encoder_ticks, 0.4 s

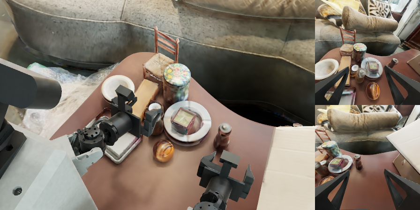R joints 30 -4 -3 126 -4 -27 0, 448 -257 190, 93 -2 -37, -2 -100 2, 89. L joints -10 17 -30 -118 27 23 -26, 504 15 207, 91 -27 -32, -21 -96 19, 89. Camera 21 -259 1095, 48 24 -85, 42 -91 -2
2394,2002,2011,3481,2002,1737,2045,89,1932,2238,1701,710,2360,2307,1750,89

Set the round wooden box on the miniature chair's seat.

2391,2003,2014,3481,2004,1734,2043,89,2030,2300,1551,747,2467,2300,1634,89
